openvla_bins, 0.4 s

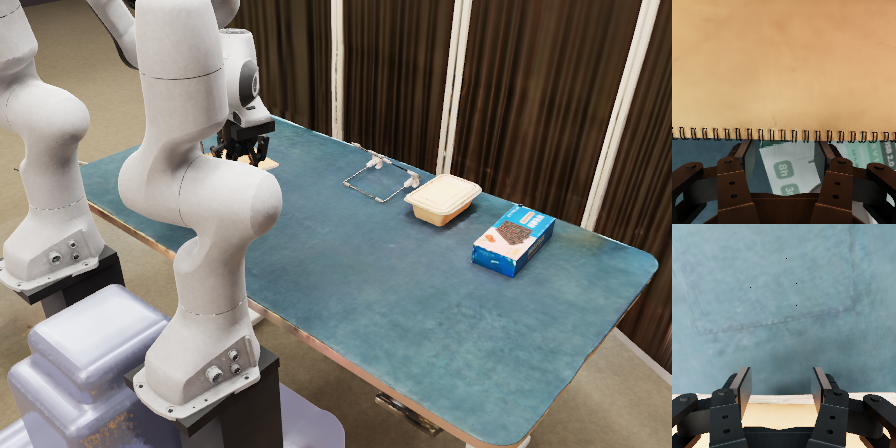R -214 -111 1428, -3 83 56, -82 30 -49, 45. L -310 -188 1549, 2 87 50, -82 30 -49, 45. Camera 807, 0 -85 -53

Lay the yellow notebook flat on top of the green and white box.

94 115 150 128 111 118 135 84 119 143 128 111 117 136
